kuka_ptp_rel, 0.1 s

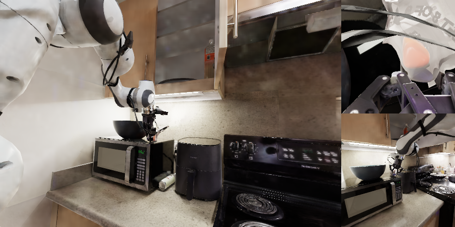R joints 3 15 7 -102 2 142 -136, 720 131 306, 40 12 -91, -50 -80 -32, 41. Camera -28 -296 389, 93 37 8, 36 -93 3

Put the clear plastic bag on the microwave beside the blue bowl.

PTP_REL {A1 0.09, A2 -0.01, A3 -0.09, A4 -0.02, A5 0.06, A6 0.02, A7 -0.02}
GRIP(3.5)
